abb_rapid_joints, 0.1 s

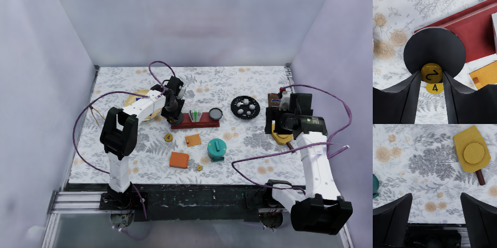R joints -6 60 59 -54 -4 -4, 244 -322 193, 58 0 -82, -1 -100 0, 71. L joints -29 115 89 -45 -3 -7, 375 104 72, 32 -11 -94, -35 -94 -1, 31. Camera -174 26 968, 50 1 -87, -1 -100 -2
T_ROB_R: MoveAbsJ [-6.2,60.0,59.0,-54.1,-3.9,-4.0], vmax, fine, tool0;
T_ROB_R: g_MoveTo 70.9;
T_ROB_L: MoveAbsJ [-29.0,114.7,89.0,-45.0,-3.2,-7.5], vmax, fine, tool0;
T_ROB_L: g_MoveTo 30.6;

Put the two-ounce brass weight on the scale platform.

T_ROB_R: g_MoveTo 70.0;
T_ROB_L: MoveAbsJ [-29.1,114.7,89.1,-45.1,-3.2,-7.5], vmax, fine, tool0;
T_ROB_L: g_MoveTo 42.2;
